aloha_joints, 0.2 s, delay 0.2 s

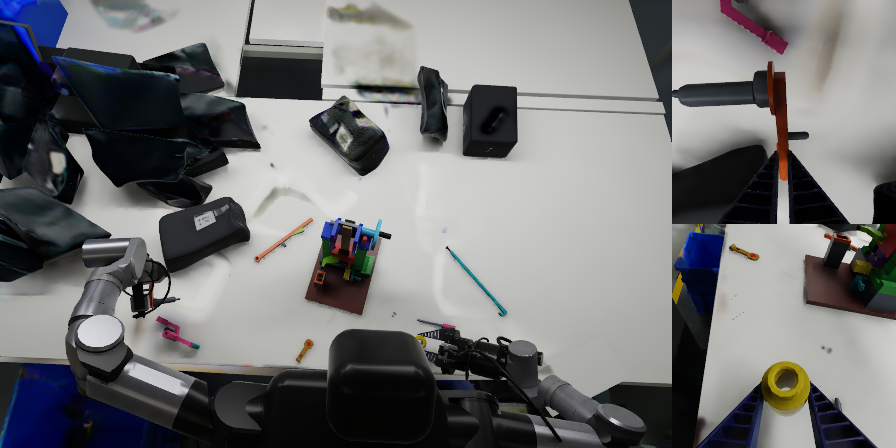R joints 11 -85 36 -111 -158 34 127, 202 -212 53, 24 83 -51, 97 -16 19, 40. L joints -67 93 -86 -70 -73 -62 85, 334 575 104, -5 11 -99, -21 97 12, 10. Camera 55 48 1298, 38 0 -93, 4 -100 2
[-1.161, 1.623, -1.510, -1.220, -1.280, -1.082, 1.487, 0.10, 0.185, -1.481, 0.634, -1.934, -2.763, 0.587, 2.224, 0.38]

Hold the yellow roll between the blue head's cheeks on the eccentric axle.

[-1.170, 1.709, -1.471, -1.416, -1.227, -1.064, 1.570, 0.00, 0.226, -1.386, 0.522, -2.020, -2.616, 0.457, 1.904, 0.00]
